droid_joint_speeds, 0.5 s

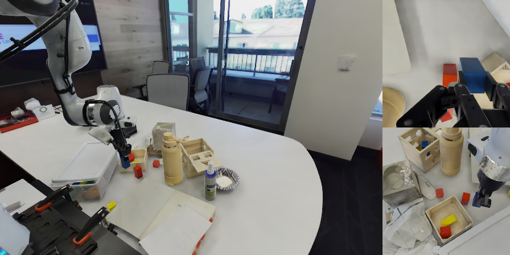R joints 6 33 5 -134 -15 168 31, 485 113 135, 1 0 -100, 15 99 0, 30. Camera 16 -546 658, 77 46 -45, 50 -86 -2

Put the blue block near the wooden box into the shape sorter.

[-0.09, -0.06, -0.02, 0.28, 0.19, -0.33, 0.04, 1.00]
